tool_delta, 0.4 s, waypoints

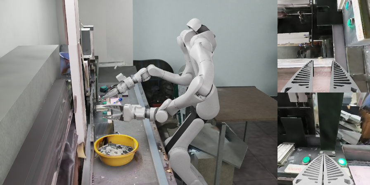R -248 761 1981, -86 49 -15, -18 0 98, 0. L -198 686 1552, -99 0 12, 0 100 -5, 58. Camera 871, 0 34 94, 100 0 0

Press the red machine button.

R528500464500499500552 L500500500500500500501
